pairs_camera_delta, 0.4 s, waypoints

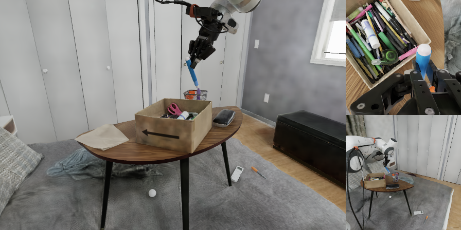R 72 -194 790, -48 87 15, -51 -41 76, 16. Camera 304, -3 -95 -31

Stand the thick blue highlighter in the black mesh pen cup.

position x=+38 y=-17 z=+56 rotation rx=-12.1 ry=+4.2 rz=+21.5 grip=-16
